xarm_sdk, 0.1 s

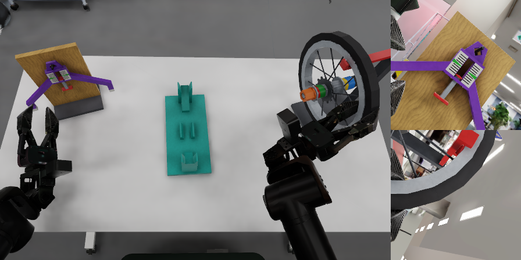R 502 -391 263, 48 -82 31, -82 -28 50, 35. L 560 451 115, 98 13 16, 20 -59 -78, 41. Camera 154 26 861, 43 -2 -90, 1 -100 3
right.set_servo_cartesian([501.6, -391.1, 263.3, 58.2, -53.6, 56.7])
right.set_gripper_position(316)
left.set_servo_cartesian([560.0, 450.8, 115.3, -78.7, -37.5, -89.4])
left.set_gripper_position(370)

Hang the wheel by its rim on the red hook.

right.set_servo_cartesian([501.6, -391.1, 260.2, 58.8, -53.6, 56.3])
right.set_gripper_position(0)
left.set_gripper_position(383)
